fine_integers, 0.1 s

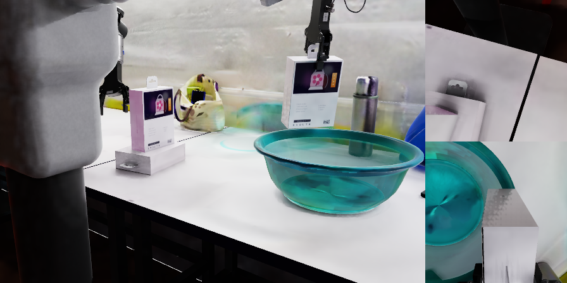R 509 -280 291, 13 12 -98, 67 72 18, 50. L 339 241 147, -31 -29 -90, -38 91 -16, 69. Camera -368 -654 333, 77 59 -25, 61 -80 0
50909,-27956,29149,11144,28415,2512,4978,33945,24094,14651,4922,-27071,3306,6891

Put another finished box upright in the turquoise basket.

50610,-28562,29057,10888,28457,2457,916,33860,24245,14254,4442,-27392,2785,7030
